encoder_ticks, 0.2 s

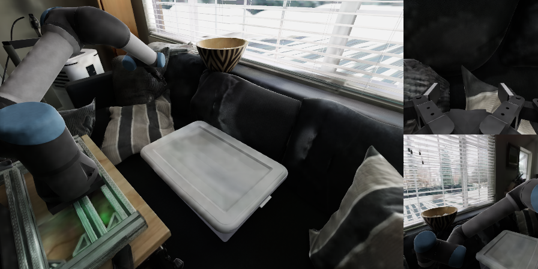R joints -144 -23 57 -139 -110 40, 683 555 269, 41 -12 -91, -14 -99 6, 85. Camera 37 -537 781, 52 59 -61, 72 -69 -5
406,1783,2692,463,801,2506,85

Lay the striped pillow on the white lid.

425,1838,2689,341,736,2432,85
